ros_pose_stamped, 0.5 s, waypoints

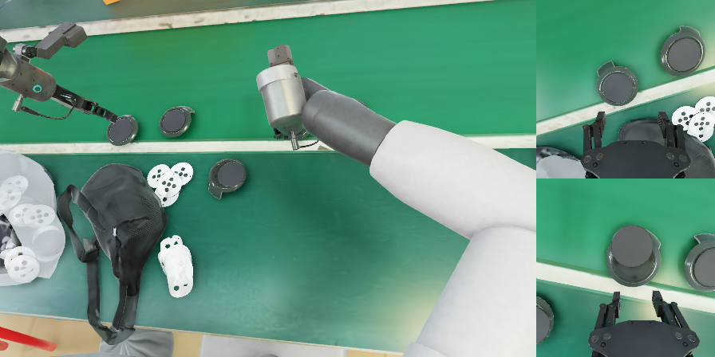R 532 -107 62, 36 3 -93, 26 -96 6, 44. L 541 336 129, 23 -7 -97, -29 -96 0, 72. Camera 147 -196 699, 39 20 -90, 10 -98 -17
right_pose: {position: {x: 0.5319, y: -0.1073, z: 0.0617}, orientation: {x: 0.974, y: 0.134, z: 0.182, w: 0.008}}
right_gripper: {position: 0.0442}
left_pose: {position: {x: 0.5410, y: 0.3360, z: 0.1292}, orientation: {x: 0.981, y: -0.148, z: 0.122, w: 0.017}}
left_gripper: {position: 0.0719}

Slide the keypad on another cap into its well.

right_pose: {position: {x: 0.6059, y: -0.0826, z: 0.0641}, orientation: {x: 0.974, y: 0.134, z: 0.181, w: 0.009}}
right_gripper: {position: 0.0444}
left_pose: {position: {x: 0.5409, y: 0.3356, z: 0.1288}, orientation: {x: 0.981, y: -0.148, z: 0.123, w: 0.017}}
left_gripper: {position: 0.0721}
